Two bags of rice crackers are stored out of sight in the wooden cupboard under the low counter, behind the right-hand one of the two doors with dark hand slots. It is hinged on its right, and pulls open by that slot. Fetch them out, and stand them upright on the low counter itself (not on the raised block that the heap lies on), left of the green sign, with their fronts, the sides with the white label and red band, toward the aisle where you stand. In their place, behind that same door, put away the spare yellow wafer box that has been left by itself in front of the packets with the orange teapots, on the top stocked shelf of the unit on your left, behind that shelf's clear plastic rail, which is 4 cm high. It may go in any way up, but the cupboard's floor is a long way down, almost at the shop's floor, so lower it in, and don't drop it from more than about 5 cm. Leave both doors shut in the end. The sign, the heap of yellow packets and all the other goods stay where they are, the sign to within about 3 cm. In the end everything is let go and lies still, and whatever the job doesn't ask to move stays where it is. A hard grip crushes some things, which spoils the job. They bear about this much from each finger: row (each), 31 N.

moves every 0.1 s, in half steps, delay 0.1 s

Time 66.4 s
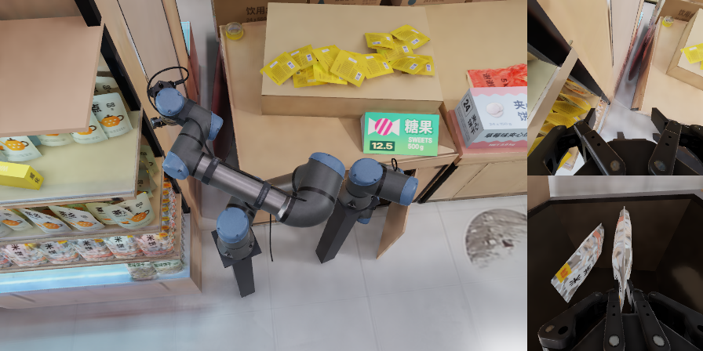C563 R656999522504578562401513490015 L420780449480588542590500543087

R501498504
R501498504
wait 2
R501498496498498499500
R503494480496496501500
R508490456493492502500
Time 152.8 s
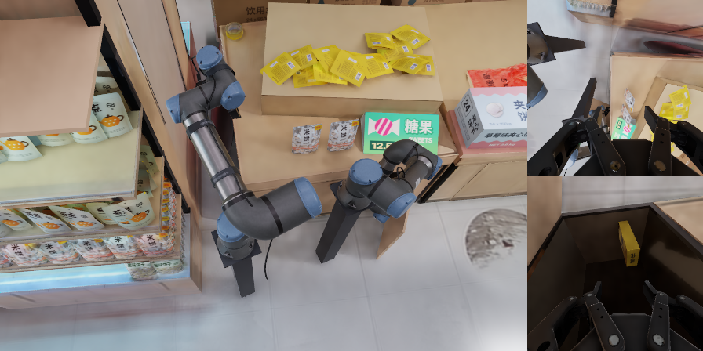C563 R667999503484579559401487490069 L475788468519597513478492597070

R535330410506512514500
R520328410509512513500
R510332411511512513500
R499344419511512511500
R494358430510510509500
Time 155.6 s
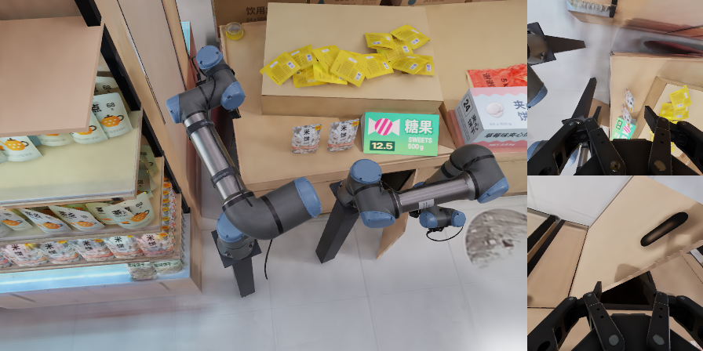C563 R699978451469580551412496453069 L475788468519597513478492597070

R531488461502474494500
R523490469501480496500
R513492481501488496500
R509496490
R503498497
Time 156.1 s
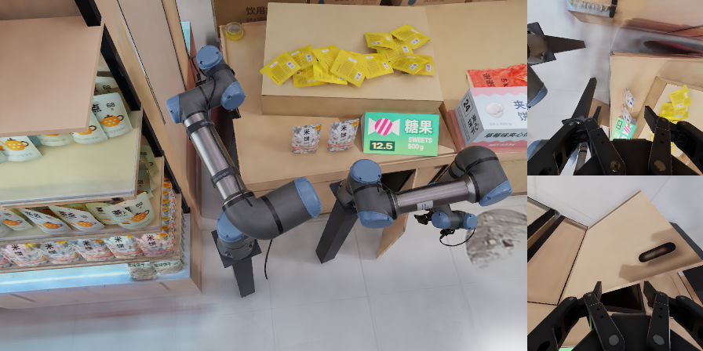C563 R705976444464581546421500439069 L475788468519597513478492597070

hold
hold
hold
R500510500500500500460
R498522501500500500460
R496532501500500500460
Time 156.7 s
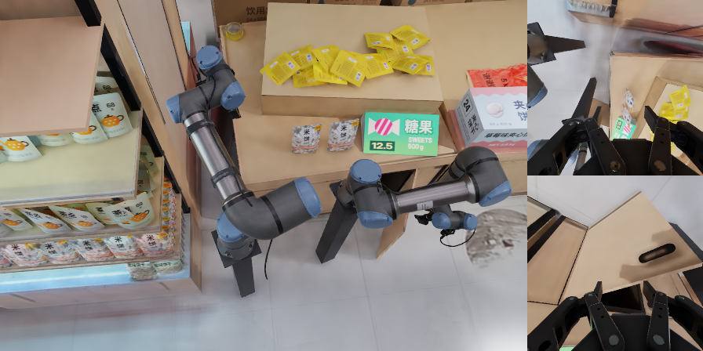C563 R705977444464581546421500439059 L475788468519597513478492597070

R493534502500500500460
R495534503500500500464
R495532503499500502473
R495532503499500502489
R493534502
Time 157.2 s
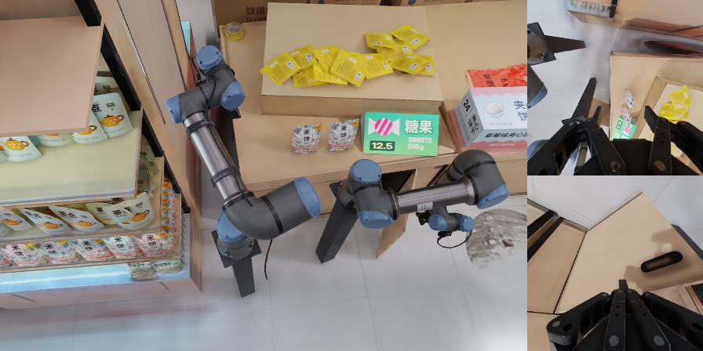C563 R704984444464581546421500439000 L475788468519597513478492597070

R493534502
R486530505
R479524507
R475524508
R473522507502502501500
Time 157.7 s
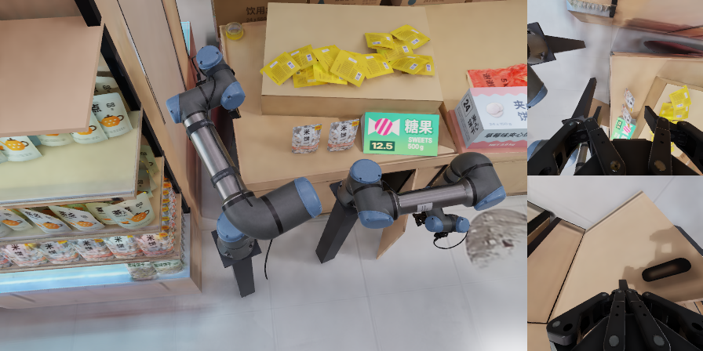C563 R702991445464581546421500439000 L475788468519597513478492597070

R475522508
R473514509501502502500
R468506510501502502500
R465502513501504502500
R465502513
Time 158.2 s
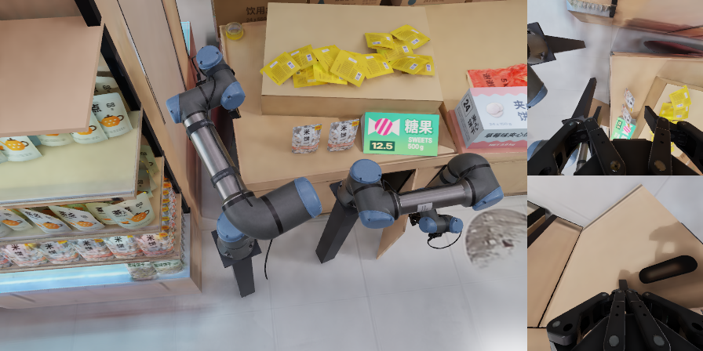C563 R696993447464580548420500440000 L475788468519597513478492597070

R465502513501504502500
R464502511503504503500
R464502511503504503500
R466502511
R467502514501502502500
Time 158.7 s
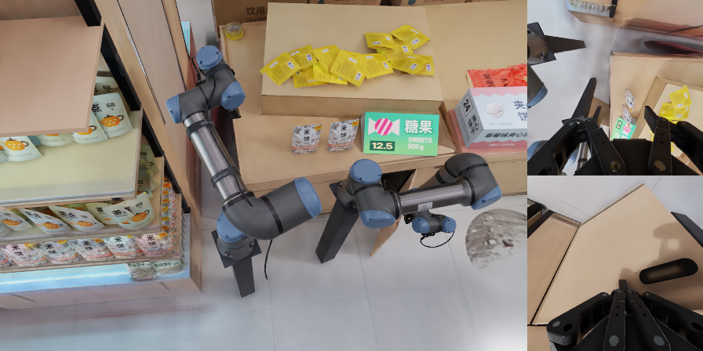C563 R689993450465579551418501442000 L475788468519597513478492597070

R467504516503504505500
R467504516503506505500
R467504516503506503500
R467504516503504503500
R467506516503504503500
